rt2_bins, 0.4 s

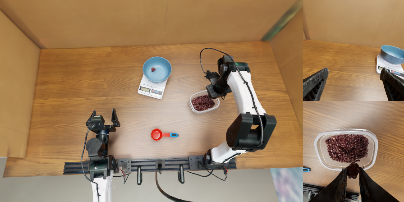R 320 -285 143, -3 0 -100, 27 -96 -1, 18. L 245 256 185, 100 1 -9, 2 -99 10, 89. Camera 31 26 908, 34 0 -94, -4 -100 -2

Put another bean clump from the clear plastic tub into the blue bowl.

0 134 136 128 129 125 129 239 128 128 128 128 128 128 0
